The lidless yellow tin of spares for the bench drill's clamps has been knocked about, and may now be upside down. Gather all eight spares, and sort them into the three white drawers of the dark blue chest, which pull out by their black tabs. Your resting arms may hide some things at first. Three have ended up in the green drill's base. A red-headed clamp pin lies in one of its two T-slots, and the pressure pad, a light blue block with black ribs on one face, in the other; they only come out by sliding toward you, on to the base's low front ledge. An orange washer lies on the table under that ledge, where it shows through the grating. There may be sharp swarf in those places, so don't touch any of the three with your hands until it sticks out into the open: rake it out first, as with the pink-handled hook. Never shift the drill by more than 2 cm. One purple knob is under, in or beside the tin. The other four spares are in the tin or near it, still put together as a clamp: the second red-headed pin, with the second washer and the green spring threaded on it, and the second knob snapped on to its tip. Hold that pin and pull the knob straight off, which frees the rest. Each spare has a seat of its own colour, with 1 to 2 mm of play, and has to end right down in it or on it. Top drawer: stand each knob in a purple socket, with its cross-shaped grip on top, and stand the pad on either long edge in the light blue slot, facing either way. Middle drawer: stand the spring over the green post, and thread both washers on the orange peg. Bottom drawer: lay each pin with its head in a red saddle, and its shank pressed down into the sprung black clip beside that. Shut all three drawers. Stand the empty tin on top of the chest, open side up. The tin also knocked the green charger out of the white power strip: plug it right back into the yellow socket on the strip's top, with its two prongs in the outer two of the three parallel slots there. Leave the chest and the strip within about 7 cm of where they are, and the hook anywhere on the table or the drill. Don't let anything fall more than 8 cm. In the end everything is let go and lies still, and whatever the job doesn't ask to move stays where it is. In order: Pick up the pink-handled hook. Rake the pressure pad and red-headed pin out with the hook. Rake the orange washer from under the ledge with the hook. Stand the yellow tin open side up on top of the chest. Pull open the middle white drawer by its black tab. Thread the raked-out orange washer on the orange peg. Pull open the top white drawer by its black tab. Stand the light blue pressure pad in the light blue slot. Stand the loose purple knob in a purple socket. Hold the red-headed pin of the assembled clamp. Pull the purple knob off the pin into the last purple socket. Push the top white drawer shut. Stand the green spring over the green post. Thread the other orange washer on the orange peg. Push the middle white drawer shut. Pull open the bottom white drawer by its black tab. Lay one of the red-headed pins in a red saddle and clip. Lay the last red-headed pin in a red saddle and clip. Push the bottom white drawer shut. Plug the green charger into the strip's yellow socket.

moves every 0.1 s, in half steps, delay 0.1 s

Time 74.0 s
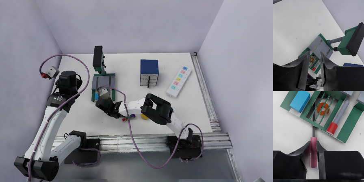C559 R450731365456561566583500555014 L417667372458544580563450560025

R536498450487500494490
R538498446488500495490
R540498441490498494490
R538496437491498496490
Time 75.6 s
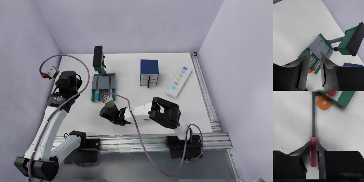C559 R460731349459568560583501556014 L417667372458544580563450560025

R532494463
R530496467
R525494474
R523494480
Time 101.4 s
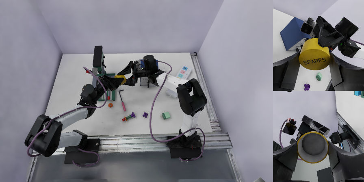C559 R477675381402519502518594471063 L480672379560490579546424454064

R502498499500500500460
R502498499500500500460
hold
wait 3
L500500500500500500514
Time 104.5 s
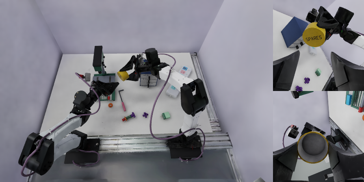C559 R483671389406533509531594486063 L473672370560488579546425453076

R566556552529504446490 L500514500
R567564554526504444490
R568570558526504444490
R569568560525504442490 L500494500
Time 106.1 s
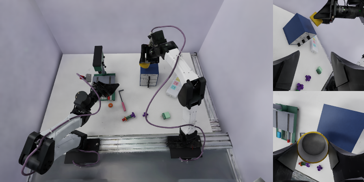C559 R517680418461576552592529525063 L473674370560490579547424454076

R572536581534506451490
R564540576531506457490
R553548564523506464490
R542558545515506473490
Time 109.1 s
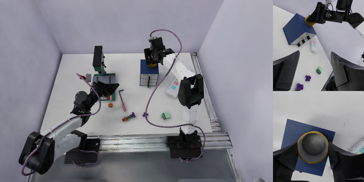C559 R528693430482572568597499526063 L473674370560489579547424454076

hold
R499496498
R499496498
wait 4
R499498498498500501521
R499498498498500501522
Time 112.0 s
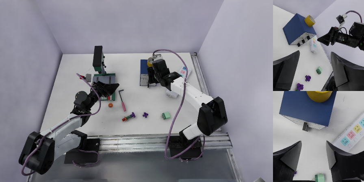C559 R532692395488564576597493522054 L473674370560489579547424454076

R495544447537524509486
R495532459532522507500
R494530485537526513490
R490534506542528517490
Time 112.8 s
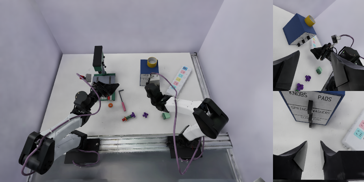C559 R527711388496544590599491508030 L473674370560489579547424454076

R492502539523516517500
R496502530519512512500
R500502521515510510500
R503504517514510508500
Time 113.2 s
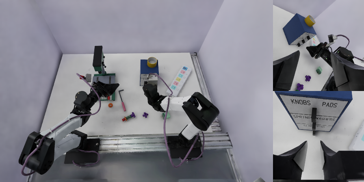C559 R524712392496538593600496505030 L473674370560489579547424454076

R504506516511510507500
R506510515509510504500
R508510514509510504500
R510504513508510502500
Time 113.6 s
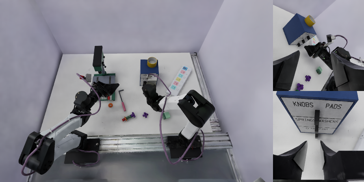C559 R523714394496535594600498505030 L473674370560489579547424454076

R512498509508510502500
R513494506506510503500
R513492506506510503500
R515494505505508501500
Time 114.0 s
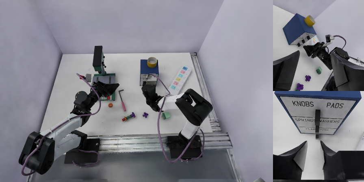C559 R523715395497534594600498504030 L473674370560489579547424454076

R515496505505508501500
R512496505505508501500
R510502501503506501500
R508506498
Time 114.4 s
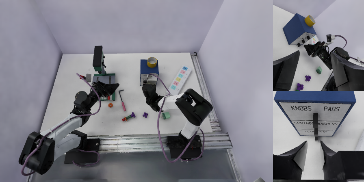C559 R523713396500531595600499501030 L473674370560490579547424454076

R505506497
R504508495
R504508495
R504508495
R502508496
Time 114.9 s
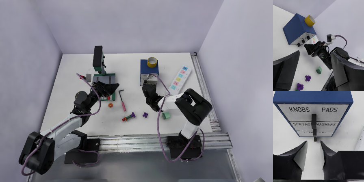C559 R524713396500531595600500500030 L473674370560490579547424454076

R501504497
R499504498
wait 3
R498506513
R499510523
R498512533
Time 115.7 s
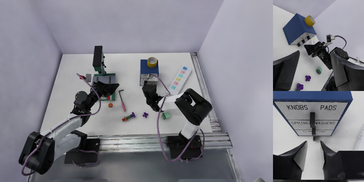C559 R525715396502532595600498499030 L473674370560490579547424454076

R492502530
R482486533505496504500
R474476535507496505500
R473474538508496507500
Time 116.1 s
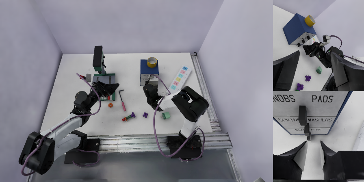C559 R528720398504535594600497497030 L473674370560490579547424454076

R475476537507494505500
R479478535507494505500
R478476538507494505500
R478474533509494504500
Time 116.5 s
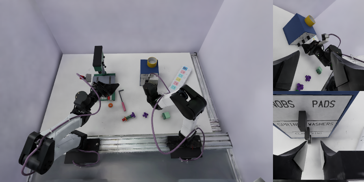C559 R528721401504535593600498496030 L473674370560490579547424454076

R475470528509494504500
R475466526509494504500
R477464525509494504500
R477464525509494504500
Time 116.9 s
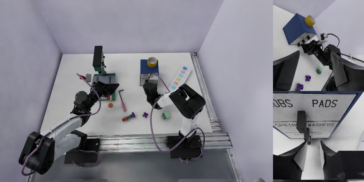C559 R527722401504536593600497497030 L473674370560490579547424454076

R477464525509494504500
R477464525510496506500
R481466520510498506500
R495490503
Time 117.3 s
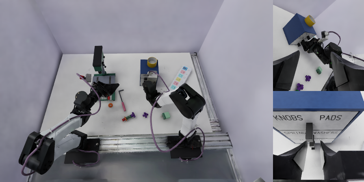C559 R524716406501530595600501498030 L473674370560490579547424454076

R504512491
R506514490495500496500
R506514490
R506514490
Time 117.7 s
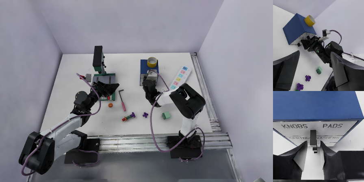C559 R524716406501530595600501499030 L473674370560490579547424454076

R506514490
R506514490
R504514491
R504512491
R501506495
R501504497
hold
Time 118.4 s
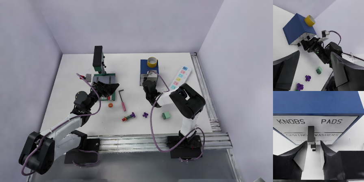C559 R525717405502532595600499499030 L473674370560490579547424454076

hold
hold
R503498501500500500470
R501498502501500502470
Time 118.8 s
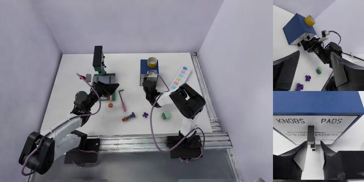C559 R525717405502532595600499499021 L473674370560490579547424454076

R501498502500500500480
R500498500500500500493
R500498500500500500492
R500498500500500500492
R499500470
R496500440
R502500443
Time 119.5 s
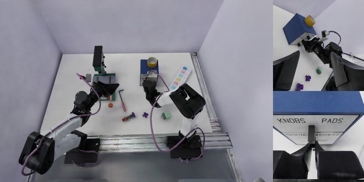C559 R524717402501532595600500499009 L473674370560490579547424454076

R502500430
R501500433
R502500439
R501500442
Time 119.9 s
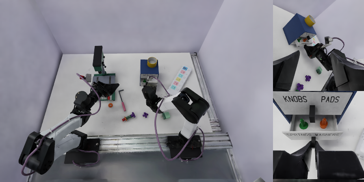C559 R524717392501532595600500500009 L473674370560490579547424454076

R502500451
R503500452
R503500457
R502500467
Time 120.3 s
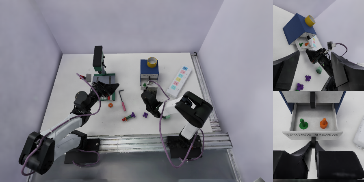C559 R524717386501532595600500499009 L473674370560490579547424454076

R502500471
R501500474
R501500474
R501500474
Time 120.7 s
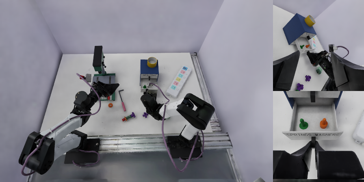C559 R524717382501532595600499499009 L473674370560490579547424454076

R501500474
R503500480
R502500487
R502500492
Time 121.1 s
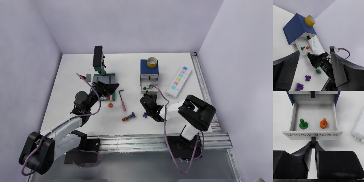C559 R524717380501532595600499499009 L473674370560490579547424454076

R502500492
R503500494
R501500493
R501500495
R502500496
R502500496
R502500496
R502500496
R502500496
R502500496
R502500496
R502500496
R502500496
R502500496499502498516 L470494503500490500500
R502500496499502498516 L440488504500482500500
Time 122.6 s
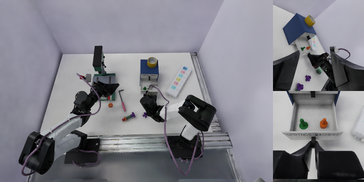C559 R524717380501532595600499499009 L473674370560490579547424455076

R502500496499502498515 L425486506500476500500
R500494504 L416486502500474500500
R499492507503502505500 L418502501494474501500
R498492508503500505500 L425512501490478503500
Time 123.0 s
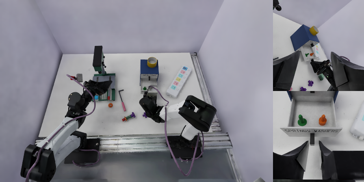C559 R525718378502533594600496499024 L459668372547486587553425459076

R495492507503500505500 L422512501489478501500
R494492506503500505500 L424512500489478501500
R493492504 L429508501491480500500
R492486486 L428500499493480499500
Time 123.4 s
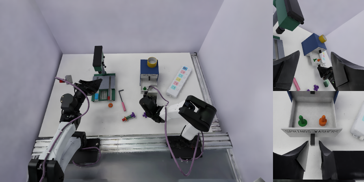C559 R524718378502532595600497499024 L445668373532488594559425470076

R491478468499498503500 L427494500495480499500
R493474460 L431488500497482499500
R475486452484488493507 L459486500497490499500
R459502452472480484507 L489482497
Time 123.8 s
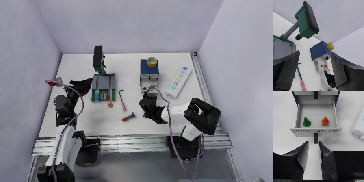C559 R522713374498531595600502501025 L433669373519490598562424480076

R433514460465472479511 L507476496503506501500
R409518466460466479506 L507476496504506500500
R422526473464470481505 L507474496504504500500
R422540473460470479507 L505474497506504499500
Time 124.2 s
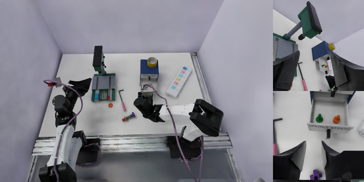C559 R511710371490542590599498512036 L434669373520492598562424481076

R420548469459470477507 L502476496506502499500
R420540469461470481505 L502486499
R411536470461470483507 L500492500
R412538467458470483506 L498494501
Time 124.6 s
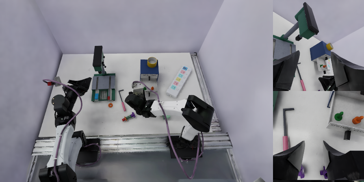C559 R500713370484555582597494523044 L434666373522490597561424478076

R418538469460472482505 L498494501
R413540464458472483507 L498496501
R417544460457472481506
R423542461458474483505 L498496501
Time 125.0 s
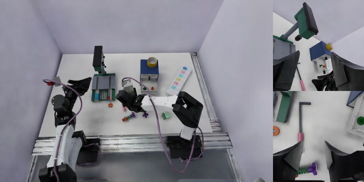C559 R486716369479567571594494534054 L434666373522490597561424478076

R420542460458474483500
R422542459455474482500
R423540461458474483500
R436538465461476483500
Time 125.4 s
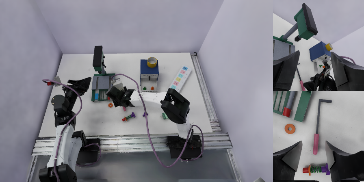C559 R472718368475578557590497543054 L434666373522489597561424478076

R455538466465480483500
R464532470470482483500
R469528474475484484500
R477526476478486485500
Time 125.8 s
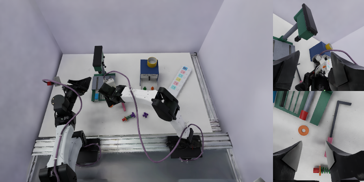C559 R464720367475584547588500547054 L434665373522489597561424477076

R491526475481488488500
R493526476484488488500
R493524479484488488500
R484522484485488490500
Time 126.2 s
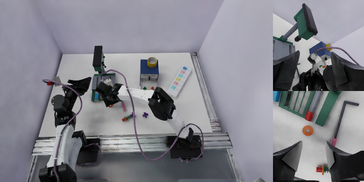C559 R462721366476587543587500549054 L434666373522489597561424478076

R482522485485488490500
R486522483485488490500
R492522482485488490500
R499522482488490491500
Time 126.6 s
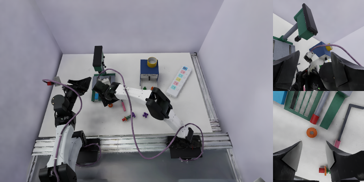C559 R458722366475588540586501550054 L434666373522489597561424478076

R503520482490490490500
R503520482491492492500
R503520485492492493500
R501518486492492493500
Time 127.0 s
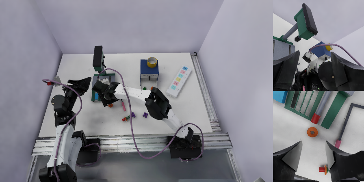C559 R459722366476589538586501551054 L434666373522489597561424478076

R501518486493492495500
R501512490495494496500
R501504493
hold
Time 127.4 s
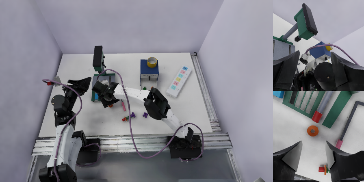C559 R459724364477591535584501554054 L434666373522489597561424478076

hold
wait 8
R495514507
R490526510
R486536512
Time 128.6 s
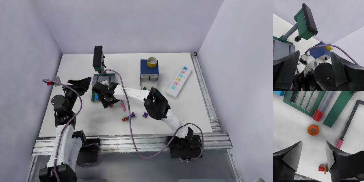C559 R459725364477591534584501554054 L434666373522489597561424478076

R486540512
R490528510
R491520512
R490514515
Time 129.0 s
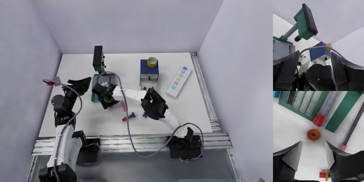C559 R458730364478592534584500554054 L434666373522489597561424478076

R490516515
R491520517
R494522517
R495520515
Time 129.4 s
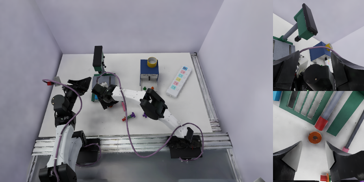C559 R456732365478591534584500554055 L434666373522489597561424478076

R496512514
R497506511
R497504511
R498504508
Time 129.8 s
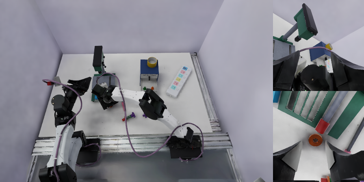C559 R456733365477591534584500554055 L434666373522489597561424478076

R498504508
R499504507
R501504506
R503504505
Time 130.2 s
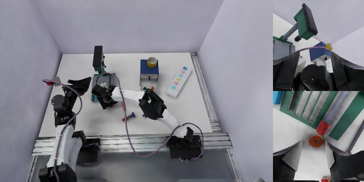C559 R455734366477591535584501555055 L434666373522489597561424478076

R502500503
R502500503
R504500502
R504500502
R504500502
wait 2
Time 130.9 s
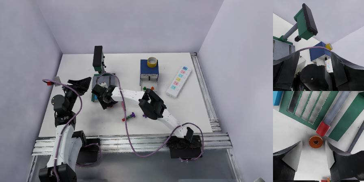C559 R455734366477591535584501554055 L434666373522489597561424478076

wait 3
R504500502
R504500507
R506500506
R505500504
hold
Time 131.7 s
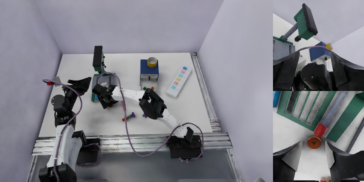C559 R456734367477591535584501554055 L434666373522489597561424478076

hold
hold
R501500497500500500460
R501500497500500500460
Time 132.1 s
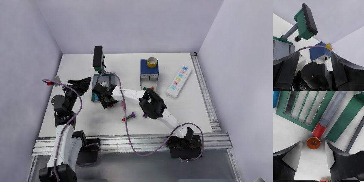C559 R456734367477591535584500554045 L434666373522489597561424478076

R501500497500500500460
R501500497500500500470
R501500497500500500470
R501500497500500500470
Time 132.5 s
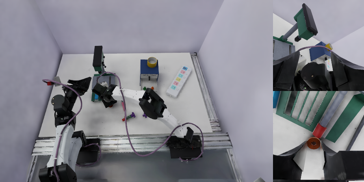C559 R456734367477591535584501554031 L434666373522489597561424478076

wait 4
R503476498
R505450497
R530420492499498498490
R556392489
R584366486501494502490
R607356490502494503490
R624370499502492503490
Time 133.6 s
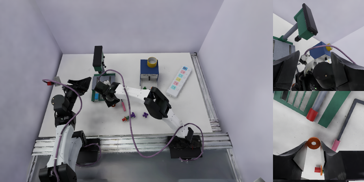C559 R466721364478592534583500556031 L434666373522489597561424478076

R628390506501492502490
R620420508500490500490
R604440510499490498490
R593450509499488498490
